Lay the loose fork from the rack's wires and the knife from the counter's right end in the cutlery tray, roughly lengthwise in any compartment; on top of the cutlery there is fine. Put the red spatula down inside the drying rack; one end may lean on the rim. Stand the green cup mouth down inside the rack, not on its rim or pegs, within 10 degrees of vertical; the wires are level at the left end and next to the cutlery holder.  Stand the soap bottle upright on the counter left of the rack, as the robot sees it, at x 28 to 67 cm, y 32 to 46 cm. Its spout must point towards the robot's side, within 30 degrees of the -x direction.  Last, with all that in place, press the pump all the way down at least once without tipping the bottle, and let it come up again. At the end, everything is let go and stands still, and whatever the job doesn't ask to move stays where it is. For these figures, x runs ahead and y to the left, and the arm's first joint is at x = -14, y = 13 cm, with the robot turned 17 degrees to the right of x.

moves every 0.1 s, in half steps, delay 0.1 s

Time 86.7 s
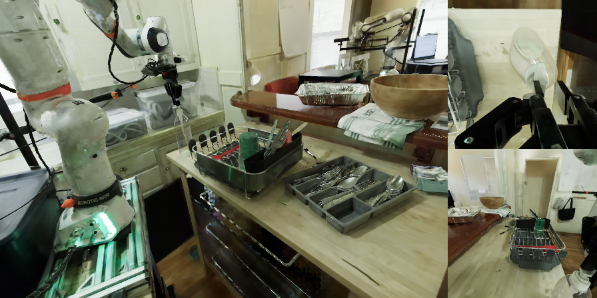C526 R436559506501600505436497577017e401452395

R501570480489500502488
R501570480489500502500
R499570482489500502500
R499568482489500502500
R501550486489500502500
R502530490489500502496
R503510494489500502514
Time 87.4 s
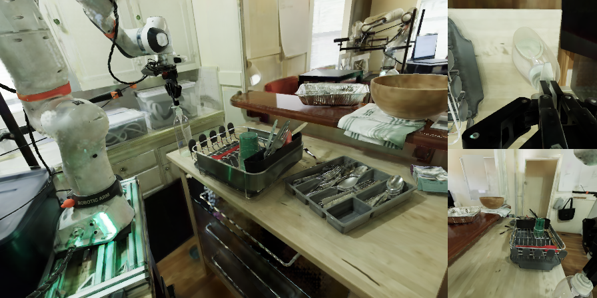C526 R436559506501600505436497577004e401452395

R504488499489500502500
R504468499489500502500
R506454497489500502492
R503432492490500504486
R502414490491500502488
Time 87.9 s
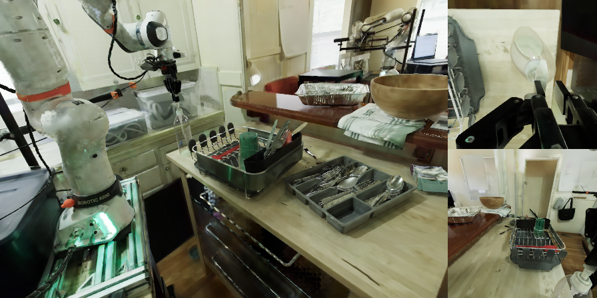C526 R436553507501600503436498577011e401452394

R500392479493500501540
R496382466494500503540
R496400460494500503540
R498420462494500503540
R501452472494498503540
